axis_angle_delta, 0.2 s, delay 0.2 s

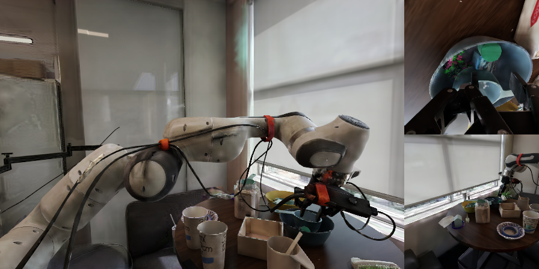R 756 -143 109, 16 41 -90, -67 71 21, 44. Camera 161 -556 423, 45 89 -7, 89 -45 -1

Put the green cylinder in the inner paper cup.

position: -0.5 0.3 -2.6; rotation: 0.16 0.99 -0.03 2.2; gripper: 4.4
